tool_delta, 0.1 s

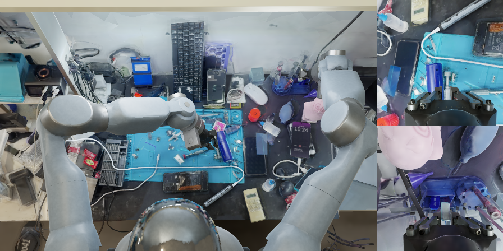R 460 1187 697, -2 90 44, -100 -2 0, 18. L 110 1217 408, 44 90 -7, -89 42 -18, 16. Camera 1269, 1 93 38, 100 -1 0

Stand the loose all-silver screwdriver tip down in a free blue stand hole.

R497498506500499498486 L500502503499500503499
